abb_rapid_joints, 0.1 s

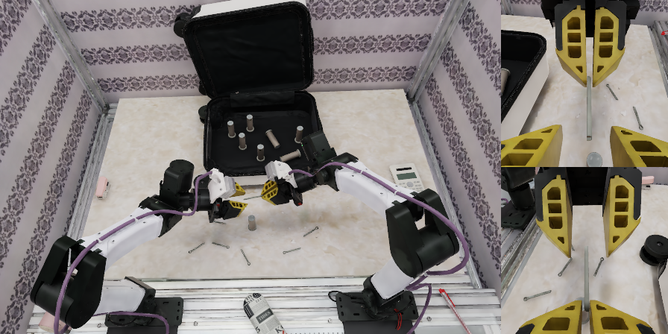R joints 24 90 59 -27 -61 -56, 249 -27 171, -14 89 -42, 99 15 -1, 3. L joints -25 75 36 9 49 24, 241 35 169, 15 -92 -36, -99 -16 0, 30. Camera -174 -15 977, 54 3 -84, -2 -100 -4
T_ROB_R: MoveAbsJ [24.0,90.5,58.9,-27.3,-61.2,-55.8], vmax, fine, tool0;
T_ROB_R: g_MoveTo 3.0;
T_ROB_L: MoveAbsJ [-25.1,75.2,35.9,8.6,48.7,24.1], vmax, fine, tool0;
T_ROB_L: g_MoveTo 30.3;

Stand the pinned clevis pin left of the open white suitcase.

T_ROB_R: MoveAbsJ [21.7,88.4,54.4,-24.0,-62.2,-55.4], vmax, fine, tool0;
T_ROB_R: g_MoveTo 0.0;
T_ROB_L: MoveAbsJ [-21.4,78.0,36.2,2.7,54.0,32.8], vmax, fine, tool0;
T_ROB_L: g_MoveTo 51.4;
